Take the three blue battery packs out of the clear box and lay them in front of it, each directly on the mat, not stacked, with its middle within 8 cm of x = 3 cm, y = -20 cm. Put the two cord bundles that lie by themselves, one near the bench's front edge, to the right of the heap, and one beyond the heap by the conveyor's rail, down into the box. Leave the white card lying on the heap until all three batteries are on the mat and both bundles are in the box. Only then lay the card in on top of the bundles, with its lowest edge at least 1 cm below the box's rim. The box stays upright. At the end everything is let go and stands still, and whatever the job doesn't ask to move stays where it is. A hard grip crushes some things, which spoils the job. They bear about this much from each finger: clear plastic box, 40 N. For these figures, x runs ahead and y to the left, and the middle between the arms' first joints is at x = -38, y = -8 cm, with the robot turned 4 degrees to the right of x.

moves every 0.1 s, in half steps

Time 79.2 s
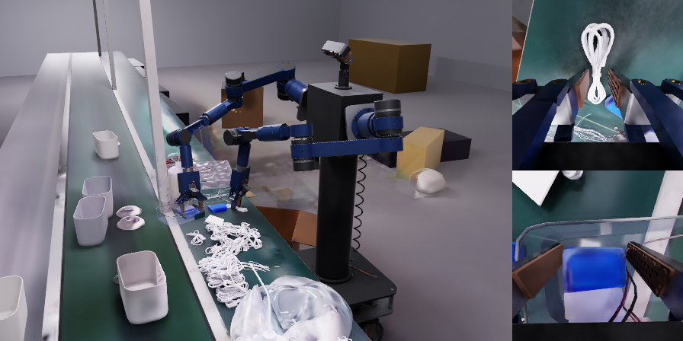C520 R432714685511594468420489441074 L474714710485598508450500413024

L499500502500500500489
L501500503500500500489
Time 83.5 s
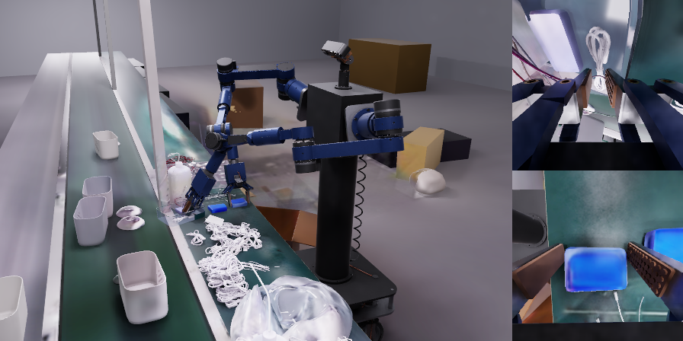C520 R479713714514595471408502462074 L426707684450587496552526418018

R491432496 L503440497
R487412495 L507422494
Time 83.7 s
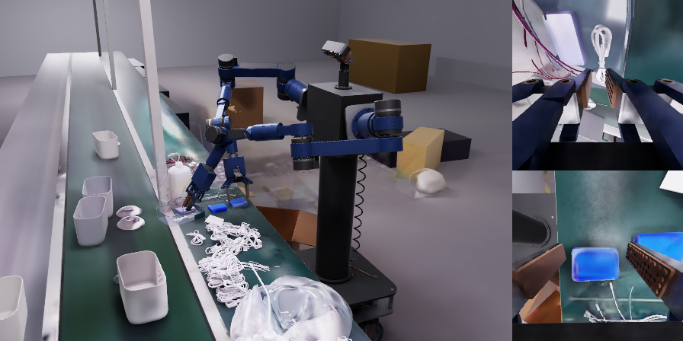C520 R478705714514595471408502462074 L427700684451587496552525418018

R445430481502494507500 L515440467510472495506
R410458468506488513500 L523468440521444489506
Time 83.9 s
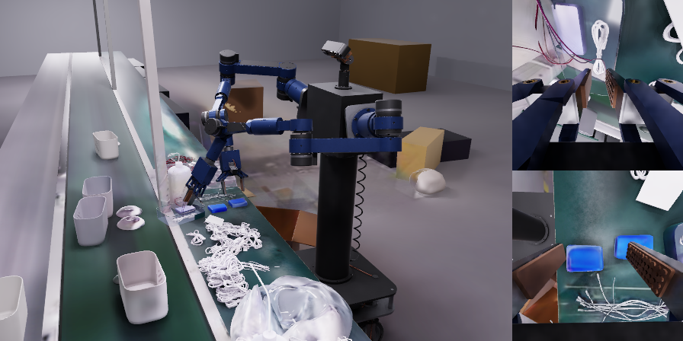C520 R471699712512596473409499459074 L429695680454589493565528429020

R389476460507486515500 L528484421527432485512
R385488459507484515500 L532494410532424484509
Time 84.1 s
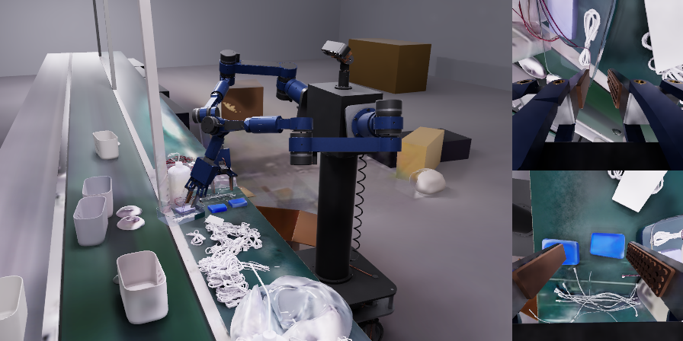C520 R458697708508597476412495453074 L433694671462592492583531454027

R381494459510488514500 L533498408532420484513
R385494459510486514500 L535500406530420483509
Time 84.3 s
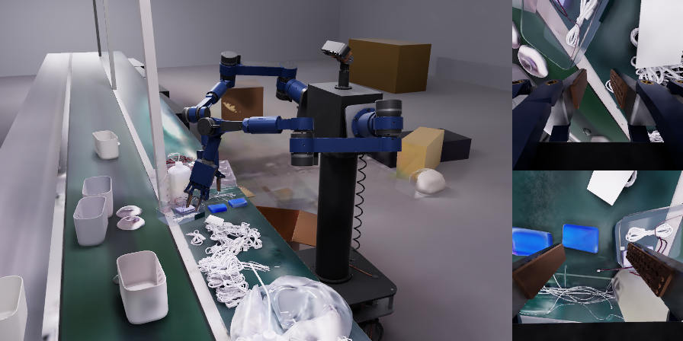C520 R445696704503598481415493448074 L437694661470595493595529486033

R387494459507486515500 L534500410530424483512
R395494462506488513500 L531500413529426485508
